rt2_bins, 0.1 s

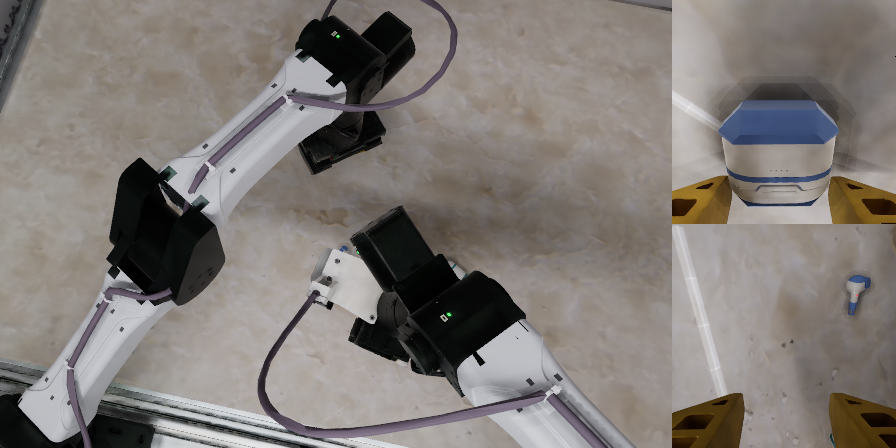R 226 -34 93, 6 28 -96, 98 -19 1, 40. L 434 55 20, -3 1 -100, 62 -78 -3, 43. Camera 151 -7 779, 24 6 -97, 21 -98 -1

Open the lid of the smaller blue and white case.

0 128 128 128 128 128 128 143 127 128 132 128 128 128 150
